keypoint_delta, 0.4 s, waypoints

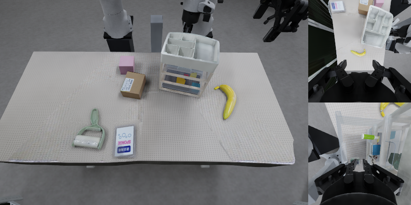R 153 545 613, -6 97 -22, -26 -23 -94, 23. L 284 264 357, 0 100 0, 2 0 100, 85. Camera 659, 0 89 45, 100 0 0

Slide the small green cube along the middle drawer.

R478452507531504513476501499 L500500500
